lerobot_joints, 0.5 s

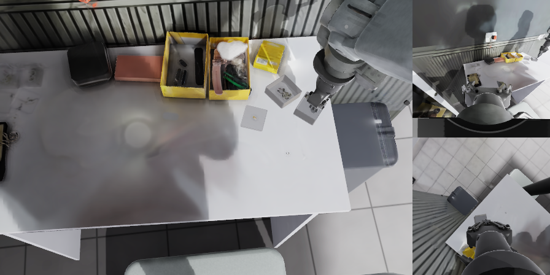R joints 71 74 -147 91 -66 34 27, 492 -270 54, 1 0 -100, -70 72 -1, 4. L joints 133 -48 -112 -122 -52 35 49, 297 449 200, 75 -32 -58, -38 -93 2, 89. Camera 112 4 915, 36 -3 -93, -9 -100 0
{"right_j1.pos": 71.1, "right_j2.pos": 73.8, "right_j3.pos": -146.8, "right_j4.pos": 91.1, "right_j5.pos": -65.8, "right_j6.pos": 33.7, "right_j7.pos": 27.4, "right_grip.pos": 5, "left_j1.pos": 133.5, "left_j2.pos": -48.0, "left_j3.pos": -112.0, "left_j4.pos": -122.5, "left_j5.pos": -52.2, "left_j6.pos": 35.4, "left_j7.pos": 49.0, "left_grip.pos": 100}

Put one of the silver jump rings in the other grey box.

{"right_j1.pos": 68.2, "right_j2.pos": 74.2, "right_j3.pos": -146.7, "right_j4.pos": 86.1, "right_j5.pos": -67.3, "right_j6.pos": 34.0, "right_j7.pos": 30.3, "right_grip.pos": 0, "left_j1.pos": 133.5, "left_j2.pos": -48.0, "left_j3.pos": -112.0, "left_j4.pos": -122.5, "left_j5.pos": -52.2, "left_j6.pos": 35.4, "left_j7.pos": 49.0, "left_grip.pos": 100}
